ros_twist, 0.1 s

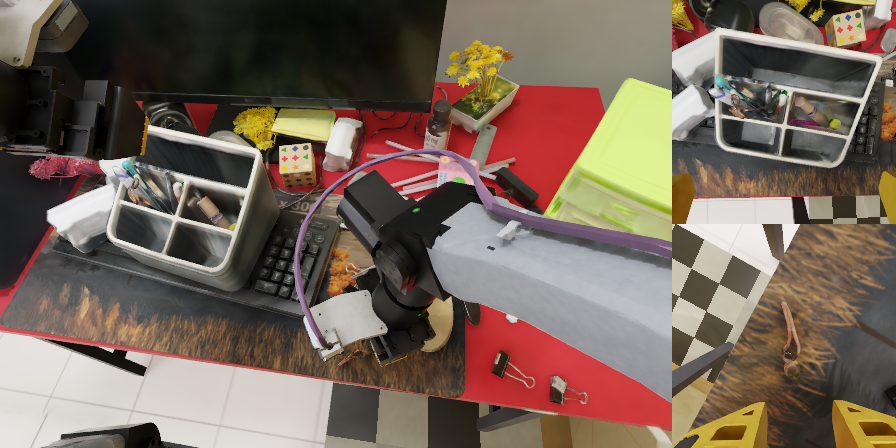R 196 14 50, -16 25 -95, 85 52 0, 29. L 279 298 302, 45 -1 -89, 0 -100 1, 93. Camera 56 -1 558, 50 15 -85, 15 -98 -8

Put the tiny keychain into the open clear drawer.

right_twist: {linear: {x: -0.001, y: 0.000, z: -0.005}, angular: {x: -0.02, y: 0.02, z: 0.00}}
right_gripper: {position: 0.028}
left_twist: {linear: {x: 0.000, y: 0.000, z: 0.000}, angular: {x: 0.00, y: 0.00, z: 0.00}}
left_gripper: {position: 0.093}
